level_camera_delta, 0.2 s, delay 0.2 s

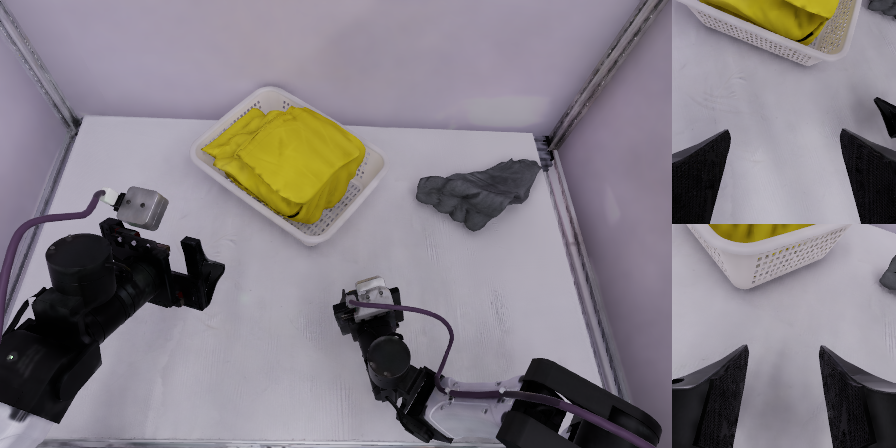R 82 755 299, -23 14 96, 95 -18 25, 56. L -178 604 281, 37 45 82, 93 -19 -31, 88. Camera 860, 4 87 49, 100 -5 0

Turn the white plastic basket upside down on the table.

R423471516528487468488 L506472508495507526500
